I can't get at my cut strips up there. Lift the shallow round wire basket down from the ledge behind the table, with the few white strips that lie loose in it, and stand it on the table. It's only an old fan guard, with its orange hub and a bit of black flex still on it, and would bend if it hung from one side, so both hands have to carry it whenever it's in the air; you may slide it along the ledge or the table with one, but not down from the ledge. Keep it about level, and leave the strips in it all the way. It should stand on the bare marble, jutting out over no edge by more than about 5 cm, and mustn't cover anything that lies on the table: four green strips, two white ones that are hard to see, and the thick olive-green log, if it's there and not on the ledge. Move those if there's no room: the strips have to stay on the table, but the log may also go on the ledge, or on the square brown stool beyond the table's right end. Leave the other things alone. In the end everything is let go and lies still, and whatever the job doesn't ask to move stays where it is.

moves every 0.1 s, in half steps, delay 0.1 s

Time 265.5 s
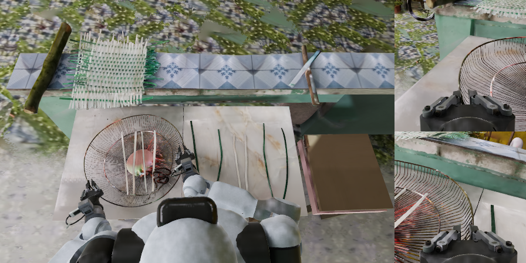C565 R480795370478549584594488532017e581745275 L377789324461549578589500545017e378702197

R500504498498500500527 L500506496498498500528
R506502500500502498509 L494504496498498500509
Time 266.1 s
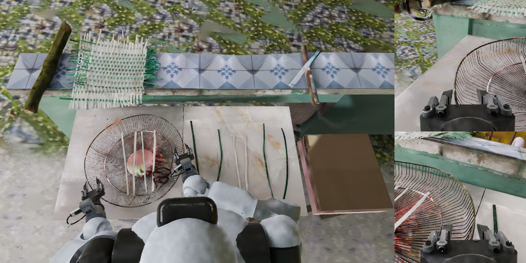C565 R479795370477550584594489533047e581745275 L378790324462550578590499545047e378702197

R502490498 L496490496
R502478498 L500478496
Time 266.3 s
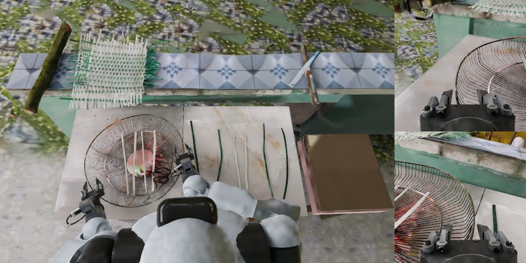C565 R480795370477550584594489532047e581745275 L378790324461550577589500545047e378702197

R506452496 L498452496
R514434495 L494436494
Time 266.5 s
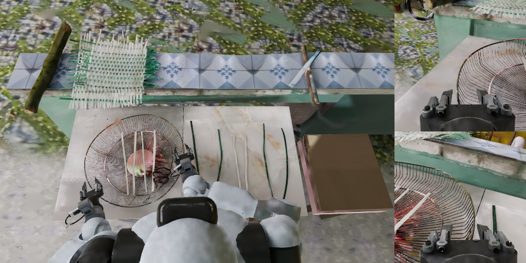C565 R480792369477551583594488533047e582745275 L377787323461550577589500545047e377699196

R529422492502500502518 L472424494502500502519
R543418491502500502518 L455422491502500500519e502430466
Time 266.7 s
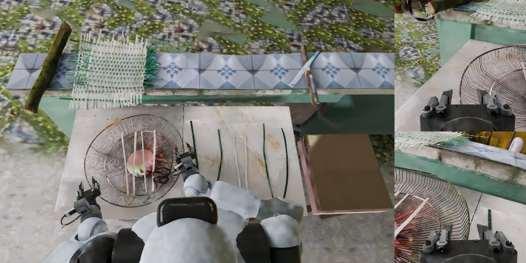C565 R482786368478551583594488533050e585744275 L376780322461550577589500546050e376693195

R555432492500500502529 L445434490500500500529e513442461
R553444490500500502520 L440448492500500502520
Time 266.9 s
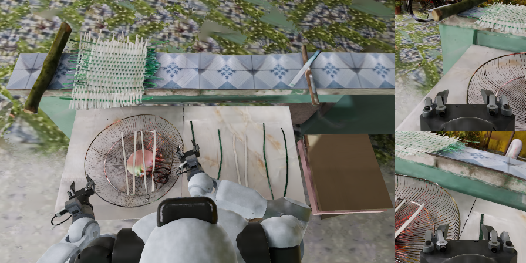C565 R487778367477550583594488533067e590741274 L371773322461550577589499545067e376687192

R541464493502500500519 L452466495500500502518
R526474496502500502510 L466476494500500502509
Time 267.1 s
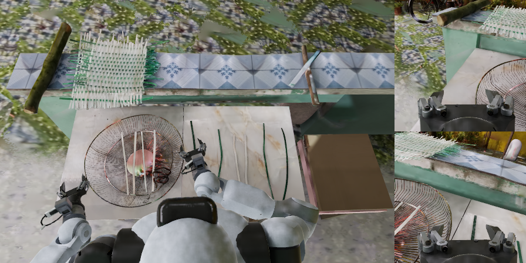C565 R492774366477550583594488533082e595739273 L366769321461550577589500545082e377683189

R512488497500500502505 L482490495500500500505
R506494500 L492498497
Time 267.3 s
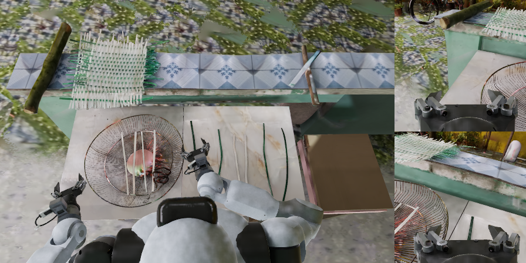C565 R494772366477550583594489533088e597737272 L363767321461550577589500545088e378681187

hold
hold
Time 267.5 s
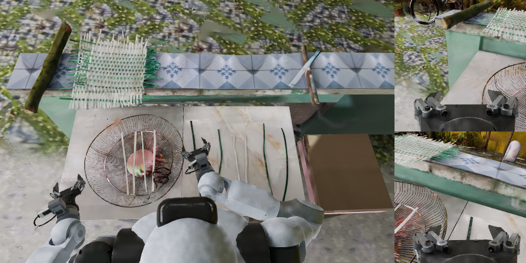C565 R495771366477550584594489533089e597737272 L362766321461550577589500545089e378681187

hold
hold
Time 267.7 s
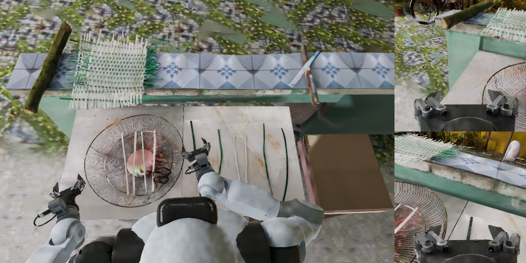C565 R495771366477550584594489533089e597737272 L362766321461550577589500545089e378681187

hold
hold
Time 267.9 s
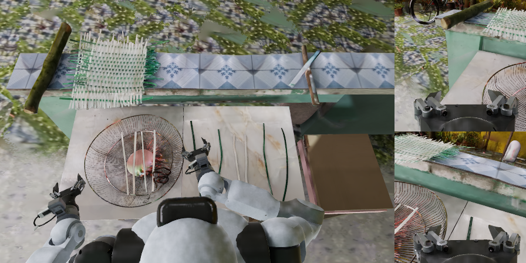C565 R495771366477550584594489533089e597737272 L362766320461550577589500545089e378681187

hold
hold
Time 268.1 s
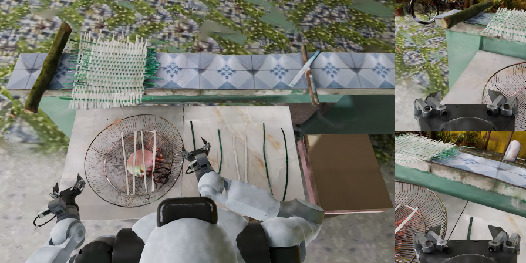C565 R495771366477550584594489533089e597737272 L362766320461550577589500545089e378681187

hold
hold
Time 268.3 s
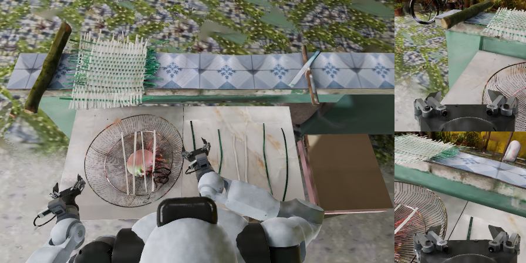C565 R495771366477550584594489532089e597737272 L362766320461550577589500545089e378681187

hold
hold
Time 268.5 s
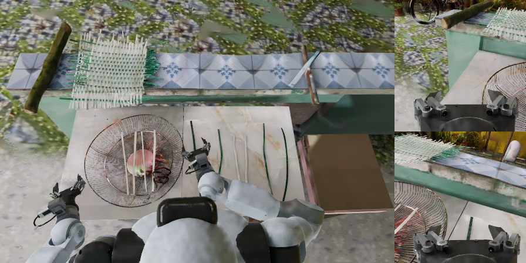C565 R495771366477550584594489532089e597737272 L362766320461550577589500545089e378681187

done
